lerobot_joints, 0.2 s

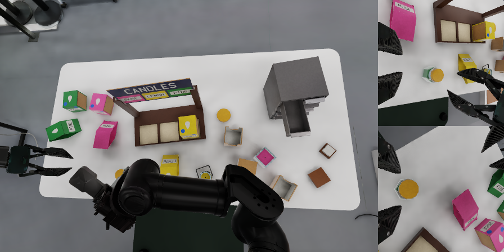R joints -55 -15 76 -110 -110 55 -69, 302 151 113, 30 40 -87, 80 -60 0, 54. L joints 61 89 43 -105 35 -2 -61, 348 317 157, 2 -64 -77, -100 -4 0, 29. Camera 305 -201 861, 24 16 -96, 4 -99 -15
{"right_j1.pos": -55.4, "right_j2.pos": -14.9, "right_j3.pos": 76.3, "right_j4.pos": -110.1, "right_j5.pos": -109.6, "right_j6.pos": 54.9, "right_j7.pos": -68.7, "right_grip.pos": 57, "left_j1.pos": 61.2, "left_j2.pos": 88.7, "left_j3.pos": 42.7, "left_j4.pos": -105.1, "left_j5.pos": 35.3, "left_j6.pos": -1.9, "left_j7.pos": -61.4, "left_grip.pos": 31}

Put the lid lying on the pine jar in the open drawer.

{"right_j1.pos": -54.4, "right_j2.pos": -13.6, "right_j3.pos": 77.3, "right_j4.pos": -107.4, "right_j5.pos": -106.1, "right_j6.pos": 53.9, "right_j7.pos": -66.6, "right_grip.pos": 57, "left_j1.pos": 61.2, "left_j2.pos": 88.7, "left_j3.pos": 42.7, "left_j4.pos": -105.1, "left_j5.pos": 35.3, "left_j6.pos": -1.9, "left_j7.pos": -61.4, "left_grip.pos": 32}
